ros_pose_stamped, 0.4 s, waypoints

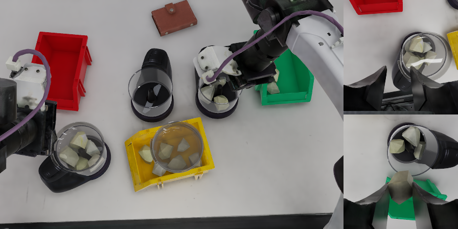R 352 -136 161, -4 36 -93, 93 34 9, 36. L 230 263 172, 57 -10 -81, -18 -98 0, 40. Camera -1 13 868, 36 0 -93, -1 -100 0
right_pose: {position: {x: 0.3519, y: -0.1361, z: 0.1607}, orientation: {x: -0.556, y: -0.811, z: -0.139, w: 0.122}}
right_gripper: {position: 0.0359}
left_pose: {position: {x: 0.2305, y: 0.2627, z: 0.1716}, orientation: {x: 0.949, y: -0.086, z: 0.303, w: 0.027}}
left_gripper: {position: 0.0397}

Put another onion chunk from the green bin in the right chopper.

right_pose: {position: {x: 0.3502, y: -0.1061, z: 0.1387}, orientation: {x: -0.538, y: -0.816, z: -0.145, w: 0.153}}
right_gripper: {position: 0.0305}
left_pose: {position: {x: 0.2302, y: 0.2618, z: 0.1716}, orientation: {x: 0.949, y: -0.085, z: 0.303, w: 0.029}}
left_gripper: {position: 0.0398}
